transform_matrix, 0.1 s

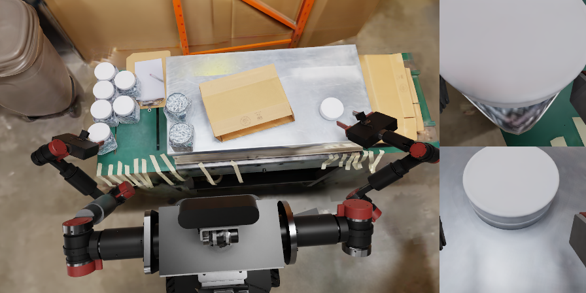R 402 -520 235, 66 35 -67, 47 -88 0, 70. L 422 501 124, 48 -22 -85, -41 -91 0, 69. Camera -6 -3 1303, 29 -2 -96, -7 -100 0
right matrix: 0.589 0.473 0.656 0.402 0.317 -0.881 0.351 -0.520 0.744 0.001 -0.668 0.235; gripper: 0.070
left matrix: 0.778 -0.409 0.477 0.422 -0.347 -0.913 -0.216 0.501 0.523 0.003 -0.852 0.124; gripper: 0.069

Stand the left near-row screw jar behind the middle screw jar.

right matrix: 0.589 0.473 0.656 0.402 0.316 -0.881 0.352 -0.520 0.744 0.000 -0.668 0.235
left matrix: 0.820 -0.408 0.401 0.421 -0.367 -0.913 -0.179 0.501 0.439 -0.001 -0.899 0.132; gripper: 0.050
